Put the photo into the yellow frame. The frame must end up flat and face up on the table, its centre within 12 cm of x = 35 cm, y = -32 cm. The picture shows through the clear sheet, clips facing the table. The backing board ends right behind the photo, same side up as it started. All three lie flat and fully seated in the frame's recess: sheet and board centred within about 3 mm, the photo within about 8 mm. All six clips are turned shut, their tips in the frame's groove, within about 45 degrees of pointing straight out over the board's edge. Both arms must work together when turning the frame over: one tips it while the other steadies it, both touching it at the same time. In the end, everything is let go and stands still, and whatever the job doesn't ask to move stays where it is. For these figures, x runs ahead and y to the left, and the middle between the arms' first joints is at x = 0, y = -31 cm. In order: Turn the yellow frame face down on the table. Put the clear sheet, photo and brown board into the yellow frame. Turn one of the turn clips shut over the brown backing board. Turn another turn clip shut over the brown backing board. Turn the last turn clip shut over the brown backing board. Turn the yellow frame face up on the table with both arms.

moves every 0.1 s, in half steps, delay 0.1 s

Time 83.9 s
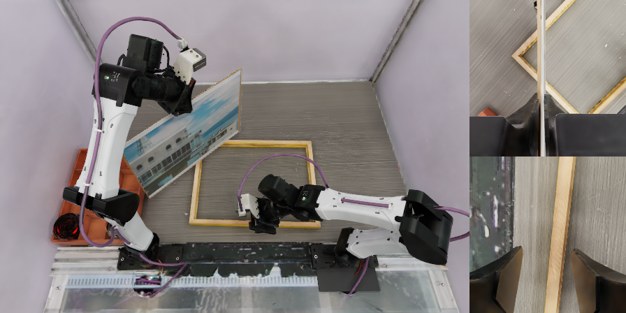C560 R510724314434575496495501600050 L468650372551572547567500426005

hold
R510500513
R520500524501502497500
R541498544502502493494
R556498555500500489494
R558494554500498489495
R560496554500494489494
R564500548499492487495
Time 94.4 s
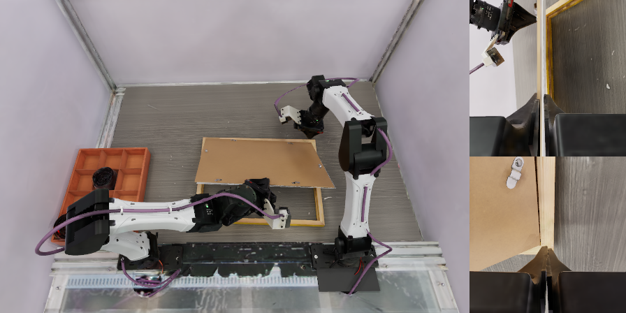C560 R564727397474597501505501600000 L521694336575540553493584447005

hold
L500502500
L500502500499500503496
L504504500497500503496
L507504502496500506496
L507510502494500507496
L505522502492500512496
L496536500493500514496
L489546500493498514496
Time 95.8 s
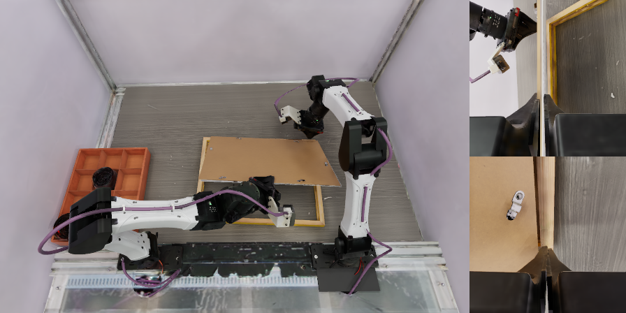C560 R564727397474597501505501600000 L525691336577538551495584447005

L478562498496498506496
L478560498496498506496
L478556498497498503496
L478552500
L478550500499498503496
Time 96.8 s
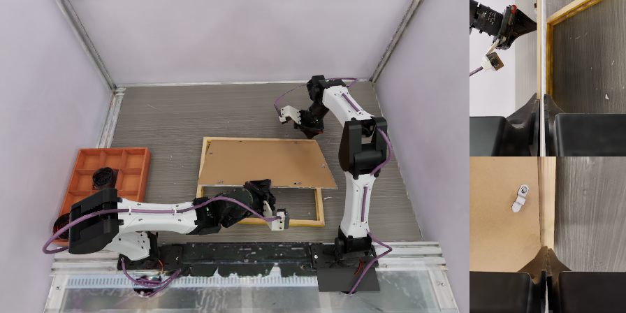C560 R564727397474597501505501600000 L523696336579533552498586448005

L482542503499498509496
L481544501498498512496
L480546499498498512496
L483544500496498512496
L487532501497498508496
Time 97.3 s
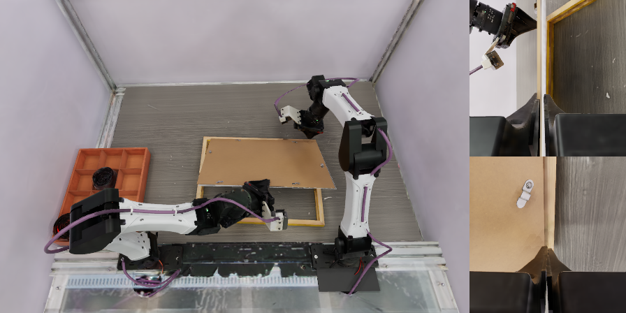C560 R564727397474597501505501600000 L522698337579533552498586450005

L489524500494496507496
L489522500494496507496
L491522499494496507496
L491522499494496507496
L491520499494496507496
L491520499494496507496
L491520499496496506496
L491520499495498504496
L492518501495498504496
L491518499495498504496
L491518499495498504496
L491518499495498504496
L493516498495498504496
L494516500495498504496
L496514500495498504496
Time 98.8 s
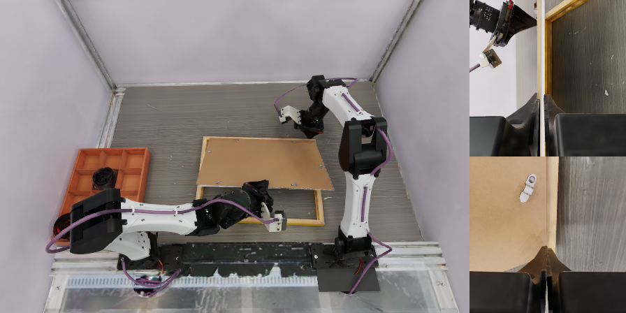C560 R564727397474597501505501600000 L521699337578533553497587450005

L496514500
L496514500
L496512500
L497510499
L497508499
L499506498
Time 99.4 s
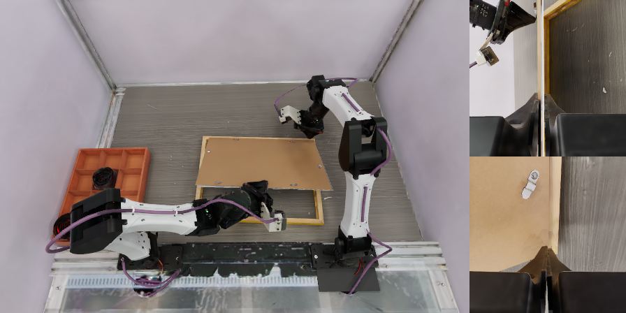C560 R564727397474597501505501600000 L521700337577534553497586449006

L499506498
R500498504 L499506498
R499496509 L499504498
R502492521 L499500498
R503488533 L499494498
R504490533 L501478497
R506506521 L502462499
R512520502489500500500 L499444496
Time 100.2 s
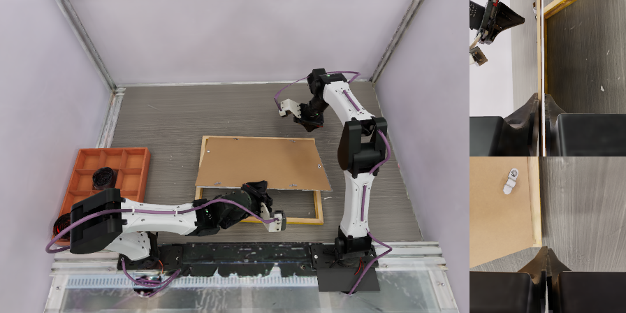C560 R563722402474596506506496600000 L520701337576536553496586448007

R516524496488500498500 L497432493
R514522499491500499500 L489432483505504496494
R513518501 L487432479506506493494
R510516503 L493434477508506493494
R507516502 L499434477508508488495
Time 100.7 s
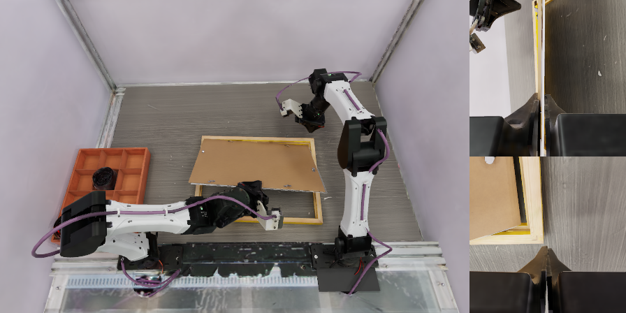C560 R565723402474596503507499600000 L515698336573542554493583445006

R505516502 L503434480510508487495
R505516502 L505436481509510486495
R503516503 L506440483510510487495
R505516502 L509442486510510487495
R503510501 L510446487510512487495
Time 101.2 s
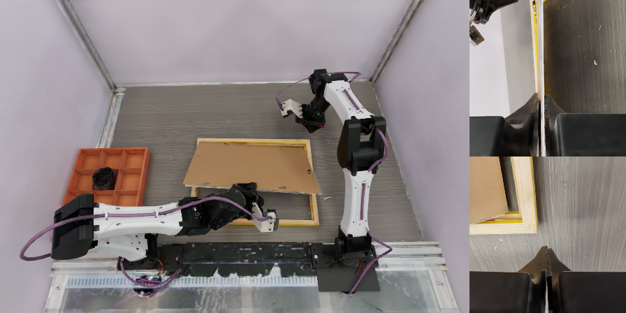C560 R565725402474597502506500600000 L512697334571545554491582443006

L510448487510512487495
R500496500 L511450489510512487495
R498496501 L513452489510512487495
L517452489510512487495
L518452491510512487495
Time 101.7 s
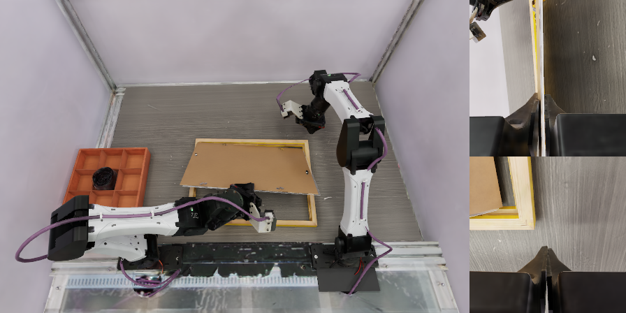C560 R566726402474597500506501600000 L510697334571546554491582443006

L520452490510512487495
L520452490510512487495
L520452490510512487495
L520452490510512487495
L520454492510512487495
L522458496510510487495
L521464498511510489495
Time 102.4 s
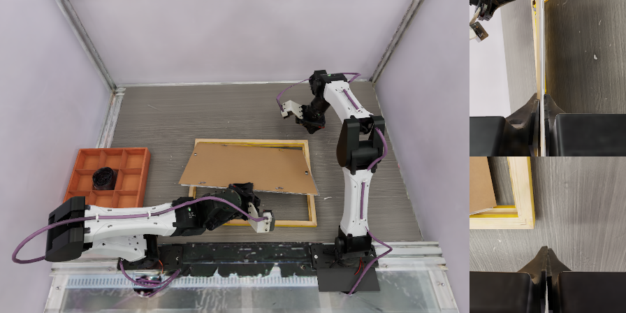C560 R566726402474597500506501600000 L509696333571545554491582443006

L521468498509508490496
L519468499509506490496
L517470500509506490496
L514470503509502490496
L511470506507500491496
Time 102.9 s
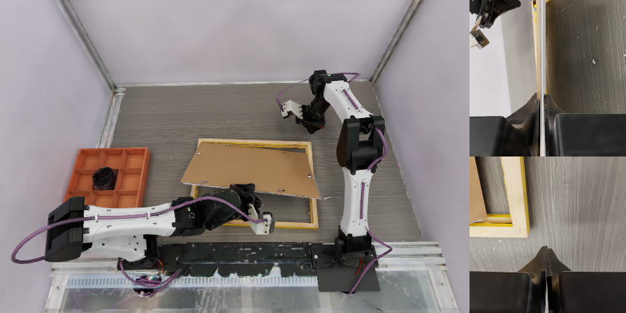C560 R566726402474597500506501600000 L511695332574544551489582444005

L507474508507498491496
L504478509506496493496
L501482508504496494496
L498488507
L496496506
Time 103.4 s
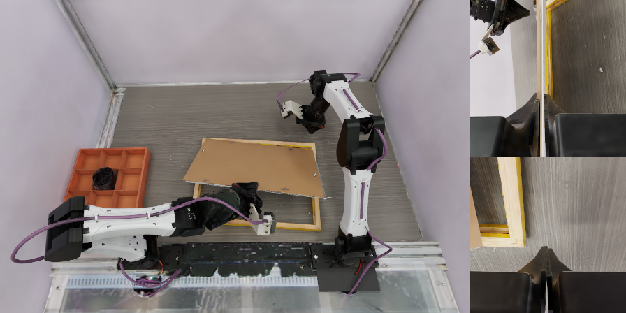C560 R566726402474597500506501600000 L513692332577540550492584447005

L493500505
L493500505
L493500505
L495502504
L496502501
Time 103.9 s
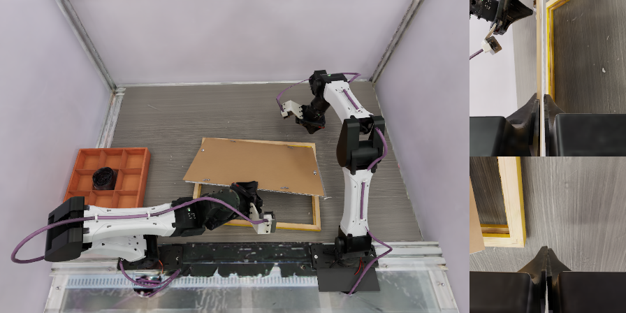C560 R566726402474597500506501600000 L512692333576539552493585447005

hold
hold
hold
hold
hold
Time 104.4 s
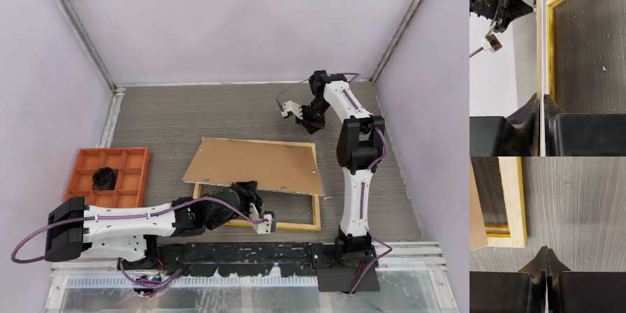C560 R566726402474597500506501600000 L512692333576539552493585447005

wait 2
L500496500
hold
L501496497
L502494495500498500496
L503494490
L501494487500496504496
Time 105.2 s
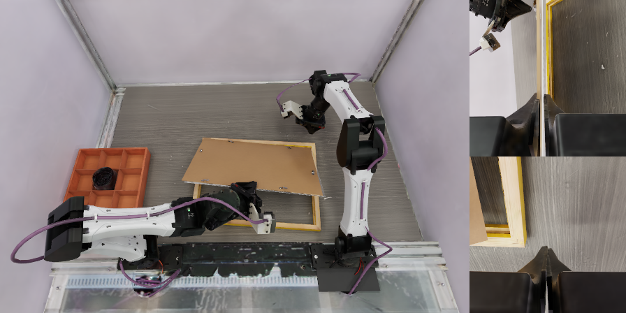C560 R566726402474597500506501600000 L512692332575540552492584447005

L501498487500494506496
L497502488500492506496
L500512496501492508496
L500522500499490509496
L502528506500490511496
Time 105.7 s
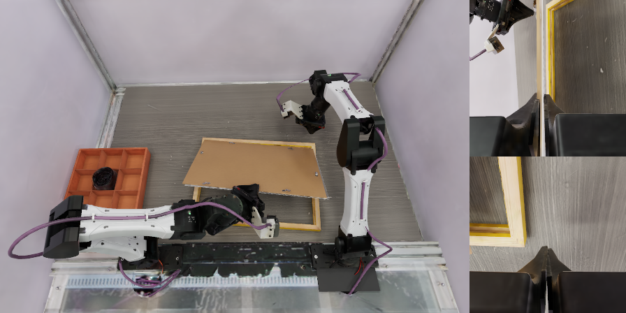C560 R566726402474597500506501600000 L513689329575539553493584447005

L505530507500492511496
L504530505500494511496
L502524506501496508496
L501520504500496506496
L501516504500496506496
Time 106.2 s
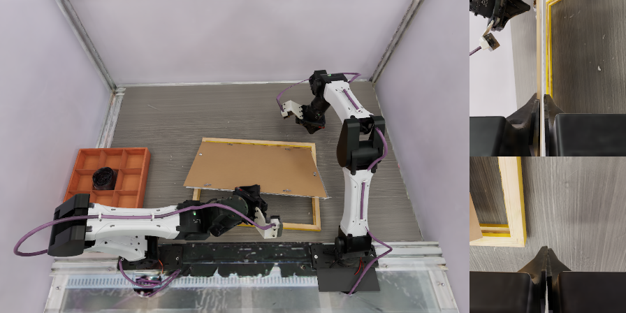C560 R566726402474597500506501600000 L514691330573541555493584446005

L501516504502496506496
L501516504502496506496
L499516503500498506496
L499514503
L499508503
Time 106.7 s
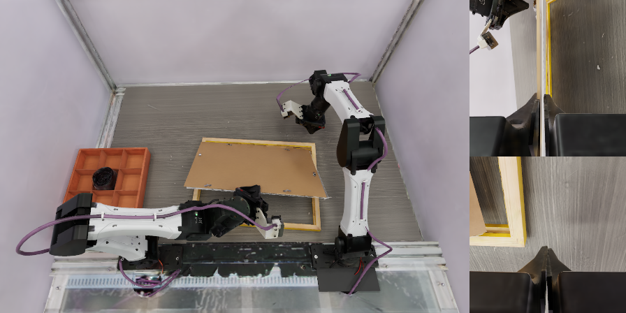C560 R566726402474597500506501600000 L514692330571542556492584446005

L499506503
L499504503
hold
hold
hold
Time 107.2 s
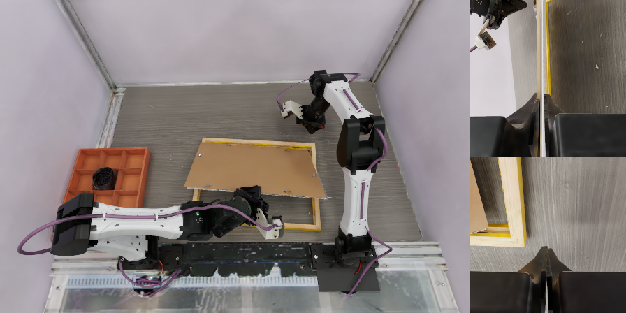C560 R566726402474597500506501600000 L514693330571543556491584446005

hold
L501502502
L502502506
L510504513
L514506520
L520506524502500499496
L524500523
L526492516502504495496
L527488513502506493496
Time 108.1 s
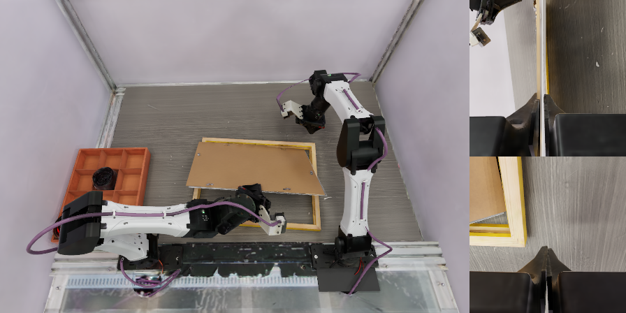C560 R566726402474597500506501600000 L515696333568545558490584446005

L525488514502504495496
L525488514502504495496
L525488514502504495496
L520488513502504495496
L515488511502504495496
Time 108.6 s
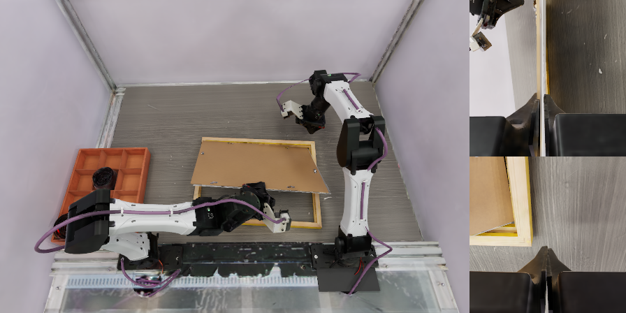C560 R566726402474597500506501600000 L518697335568545558490584446005

L513488506500506496496
L512488504500506496496
L512488504500506496496
L512488504500506496496
L512488502500506496496
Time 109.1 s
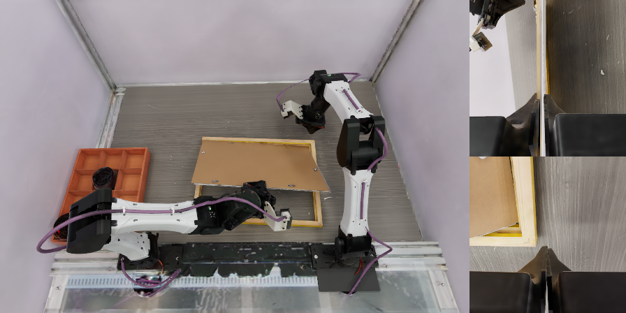C560 R566726402474597500506501600000 L519697336568545558491584446005

L510490498500504496496
L509492496
L509494494
L507496495
hold
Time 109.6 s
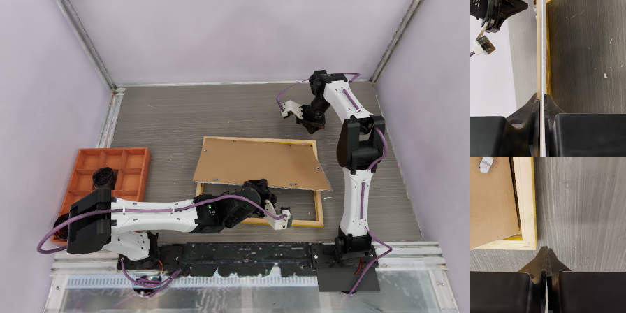C560 R566726402474597500506501600000 L520695336570544557491584446005

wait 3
L500502500
L501502502
L505502502499500503496
L508502503498500505496
L510502503496500506496
L507504502494500507496
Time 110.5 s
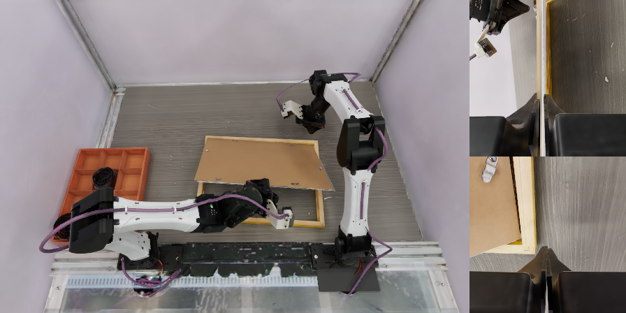C560 R566726402474597500506501600000 L521695336570543557492584446005

L499512498496502506496
L495520498496500506496
L490524497496500506496
L490528497495500504496
L488530498
L488534496
L486538497496500501496
